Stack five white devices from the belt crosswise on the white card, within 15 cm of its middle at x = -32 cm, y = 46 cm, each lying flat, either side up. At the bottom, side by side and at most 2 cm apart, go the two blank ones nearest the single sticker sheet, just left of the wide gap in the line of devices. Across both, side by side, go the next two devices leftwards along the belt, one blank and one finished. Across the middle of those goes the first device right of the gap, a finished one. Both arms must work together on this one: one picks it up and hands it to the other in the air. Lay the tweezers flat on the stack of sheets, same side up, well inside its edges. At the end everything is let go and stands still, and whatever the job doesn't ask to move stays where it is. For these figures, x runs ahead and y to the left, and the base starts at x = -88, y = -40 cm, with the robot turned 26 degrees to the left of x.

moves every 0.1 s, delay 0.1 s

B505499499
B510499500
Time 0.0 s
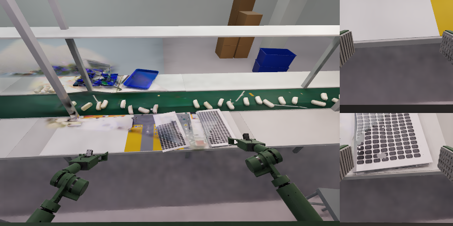C542 R602685396501566575600500499086e609640257 L391700379499566575600503499087e388643239 E500543

B515498500
B518497500
B519497500
B519497500
B519497500
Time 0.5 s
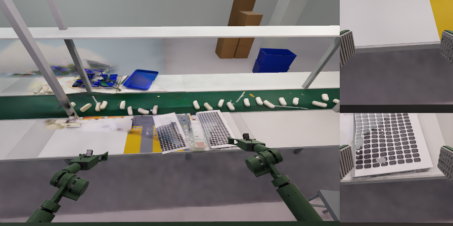C542 R605686394501566575600500498086e611640254 L394700377499566575600503499086e390643237 E500543

B519497500
B519497500
B519497500
B519496500
B519496500
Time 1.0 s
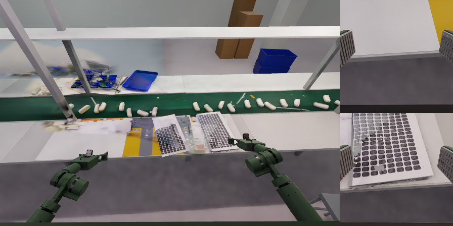C542 R604685397502566575600500498086e610639257 L394699381499566575600503498086e390642241 E500543

B520496500
B520497500
B520497500
B519497500
B519497500
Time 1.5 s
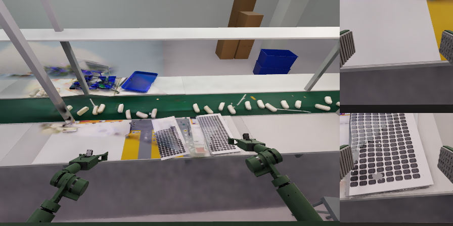C543 R605689394500566575600500500086e614643254 L395703374498566575600503500086e393646234 E500543

B519497500
B519497500
B519497500
B519496500
B519496500
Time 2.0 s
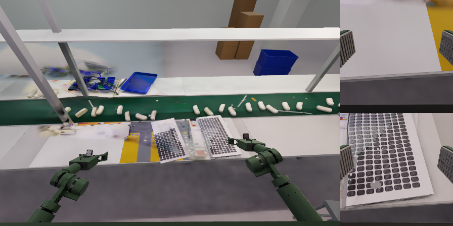C542 R599687398501566575600500499086e607641259 L389701380499566575600503499086e386644240 E500543

B519496500
B519497500
B519497500
B519497500
B519497500
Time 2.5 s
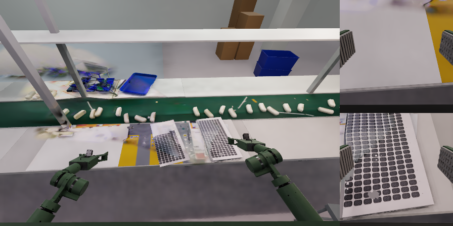C542 R605688398500566575600500501086e616642258 L395702376497566575600503501086e395645236 E500543

B520497500
B520497500
B520496500
B519496500
B519496500
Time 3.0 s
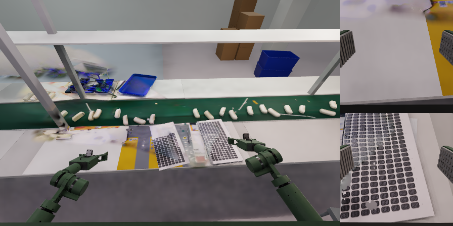C542 R606686396501566575600500499086e613640256 L395700378499566575600503500086e393643237 E500543

B519497500
B519497500
B519497500
B519497500
B519497500
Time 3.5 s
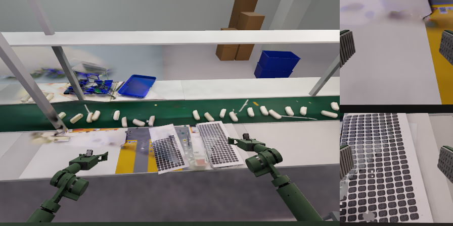C543 R603683392501566575600500499086e611637253 L392697374499566575600503500086e390640234 E500543

B519497500
B519497500
B519496500
B519496500
B519496500
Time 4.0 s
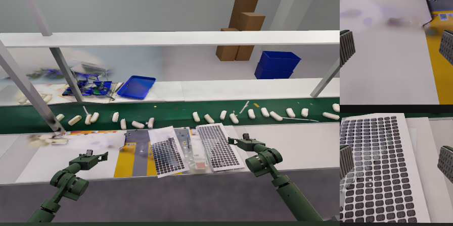C543 R603686396500566575600500500086e612640257 L392700376498566575600503501086e391643236 E500543

B519497500
B520497500
B520497500
B520497500
B519497500
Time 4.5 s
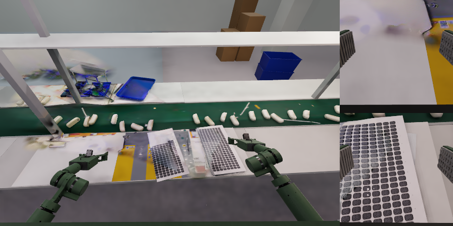C542 R604685397501566575600500499086e612639258 L393699378498566575600503500086e391642238 E500543

B519497500
B519497500
B519496500
B519496500
B519496500
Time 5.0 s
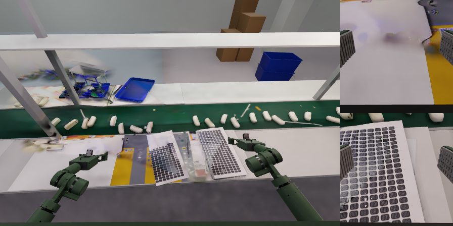C542 R603683395501566575600500498086e610638255 L393697378499566575600503499086e389641238 E500543

B519497500
B519497500
B519497500
B519497500
B519497500
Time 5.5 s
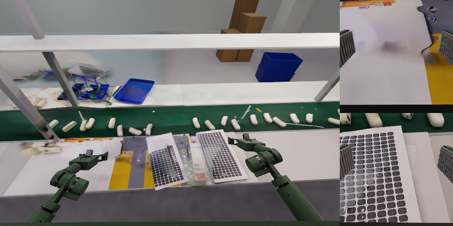C542 R602690395501566575600500499086e609644256 L391704378499566575600503499086e389648238 E500543

B519497500
B519496500
B519496500
B520496500
B520497500
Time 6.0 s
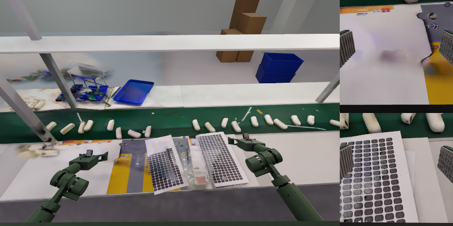C542 R605685395501566575600500499086e612639255 L394699377499566575600503500086e392642237 E500543

B520497500
B519497500
B519497500
B519497500
B519497500
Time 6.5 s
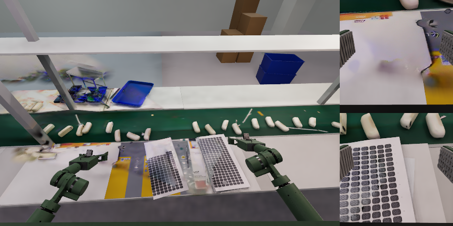C542 R604683398501566575600500498086e611637258 L394697381499566575600503499086e390641241 E500543

B519497500
B519496500
B519496500
B519496500
B519497500
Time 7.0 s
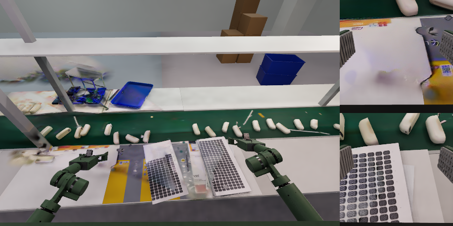C543 R604686393502566575600500497086e609640254 L393700379500566575600503497086e388644240 E500543

B519497500
B519497500
B520497500
B520497500
B520497500
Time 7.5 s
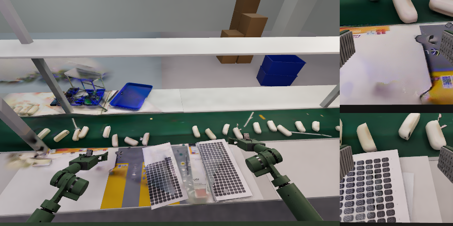C542 R604687394502566575600500498086e610641254 L393701377499566575600503498086e389644237 E500543

B519497500
B519496500
B519496500
B519496500
B519497500
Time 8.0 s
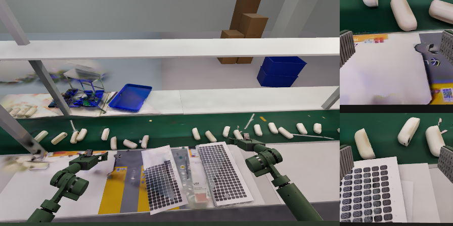C543 R604687391502566575600500498086e610641252 L394701376500566575600503498086e389645236 E500543

B519497500
B519497500
B519497500
B519497500
B519497500
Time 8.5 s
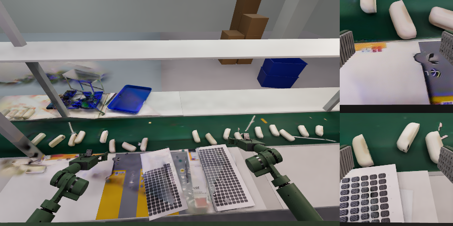C542 R606687393501566575600500499086e613641253 L395701374499566575600503499086e393645234 E500543

B519496500
B519496500
B520496500
B520497500
B520497500
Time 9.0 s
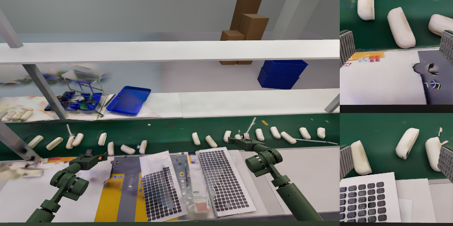C543 R607692391502566575600500497086e612646251 L396706377500566575600503497086e390649237 E500543

B519497500
B519497500
B519497500
B519497500
B519497500
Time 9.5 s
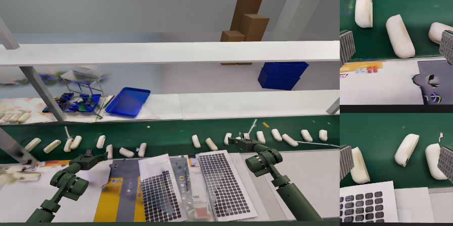C542 R604685395501566575600500498086e611639255 L393699377499566575600503499086e390642237 E500543

B519496500
B519496500
B519496500
B519497500
B519497500
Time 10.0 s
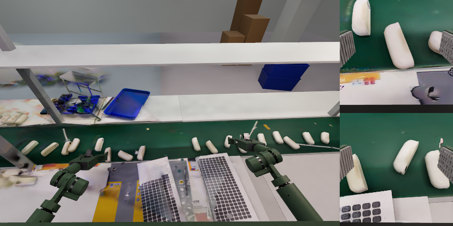C543 R605685393502566575600500498086e611639253 L395699378500566575600503498086e390643238 E500543

B519497500
B519497500
B520497500
B520497500
B520497500
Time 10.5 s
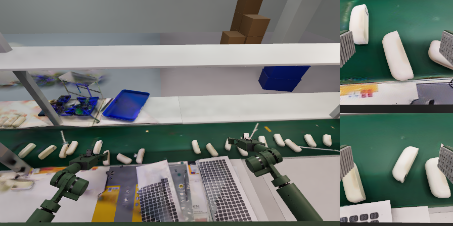C543 R604688392502566575600500497086e609642252 L393702377500566575600503498086e388645237 E500543

B519496500
B519496500
B519496500
B519497500
B519497500
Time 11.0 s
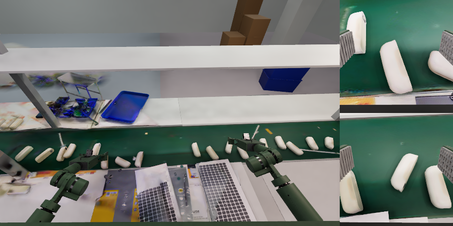C542 R604686396501566575600500499086e611640256 L394700378499566575600503499086e391643238 E500543

B519497500
B519497500
B514497500
B510498500
B505499500
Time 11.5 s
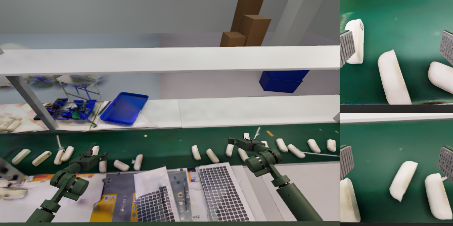C543 R607690396501566575600500498086e613644256 L396704379499566575600503499086e393647239 E500543

hold
hold
hold
L504501499498495499500
L509501497497489498500
L517501497495482495493
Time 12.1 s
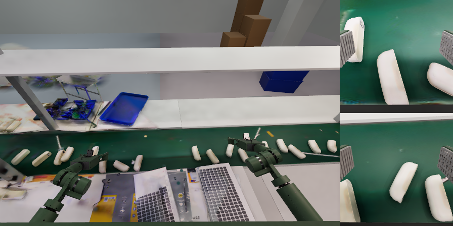C543 R607690395501566575600500498086e613644256 L397704378495568573600502505086e399647240 E500543

L521503495493478494493
L523501496493476494489
L523502495493475494495
L525502496493475494494
L524502495492476495500e524481537
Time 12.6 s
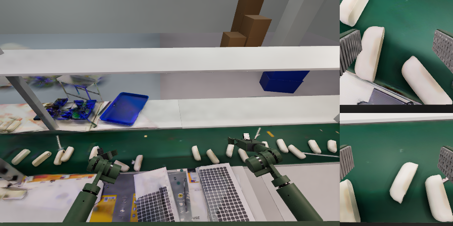C543 R607690395501566575600500498086e613644256 L407706374473578556588496548075e429640252 E500543

L523501496492476495492e512482541
L522500498493476495495
L521500497494477495494
L520499498494478495500
L515499499495484497500e493481536
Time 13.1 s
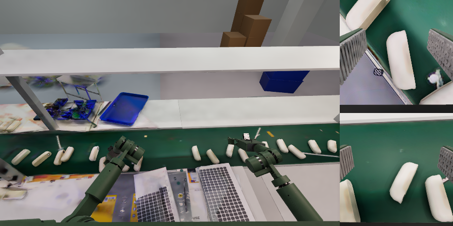C543 R607690395501566575600500498086e613644256 L419709370462588527555498583065e438629272 E500543

L510497502498490498500e489489526
L502499501499495499500
hold
hold
hold
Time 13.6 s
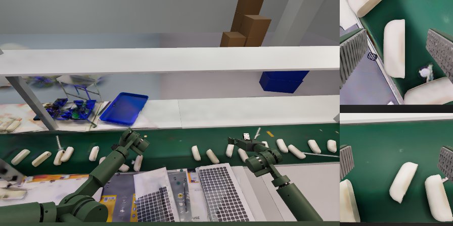C543 R607690395501566575600500498086e613645256 L423708370461590519544500590064e437624283 E500543

R500507500e500507500 L500507500e500507500
R500514500e500514500 L500514500e500514500
R500517500e500518500 L500518500e500518500
R500518500e500518500 L500518500e500518500
R500512500e500512500 L500512500e500512500
R500506500e500505500 L500506500e500505500
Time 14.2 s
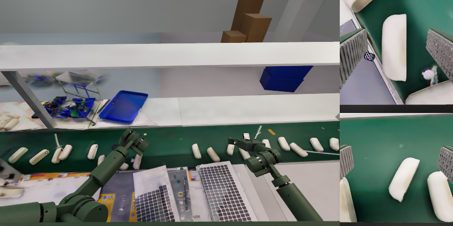C543 R607690392501566575600500498086e614644252 L424709366461590519544500590064e437623279 E500543

R500503500e500503500 L500502500e500503500
R500503500e500504500 L500502500e501504500
R500503500e500505500 L500503500e501505500
R500503500e501506500 L500503500e501506499
R500503500e500505500 L500504500e501505500
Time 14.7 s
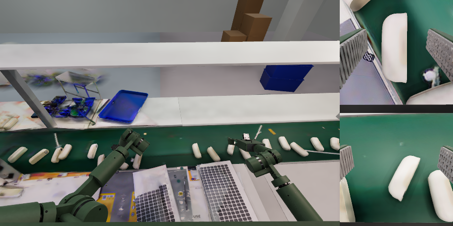C542 R604687397500566575600500500086e612640257 L421705369461590518542500591064e435619282 E500543

R500503500e500504500 L500503500e501504500
R500503500e500505500 L500503500e501504500
R500503500e501506500 L500503500e501506499
R500503500e501504500 L500504500e500505500
R500503500e500504500 L500503500e500504500
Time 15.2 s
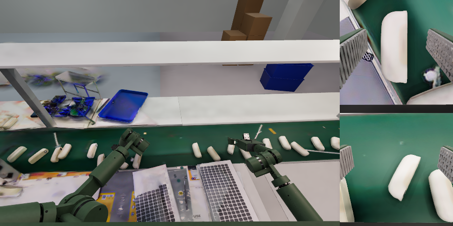C542 R604686397500566575600500500086e612640257 L421705369461590518542500591064e435619282 E500543

R500503500e500505500 L500503500e501504500
R500503500e500505500 L500503500e502505499
R500503500e500504500 L501504500e500504500
R500503500e500504500 L500502500e500504500
R500503500e500504501 L500502500e501504500
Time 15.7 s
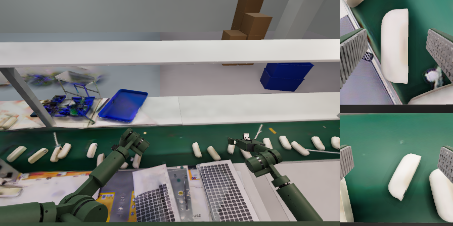C543 R603687392501566575600500498086e610641252 L419706366461590519544500590064e433620279 E500543

R500502500e501504501 L500502500e501504499
Re501504501 Le501504499
Re500504501 Le502504499
Re500504501 Le502504499
Re501504501 Le501504499
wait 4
L499508498
L498516496
L498518497499501501494
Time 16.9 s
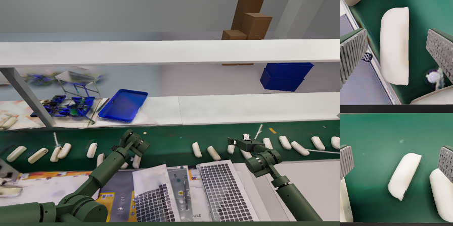C543 R603688392501566575600500498086e609641252 L419708366461590519544500590064e432620279 E500543

L499519499499501501494
L499516501500500500489e489503506
L499513500500500500494e489503505
L499507500500500500468
L500502500500500500472
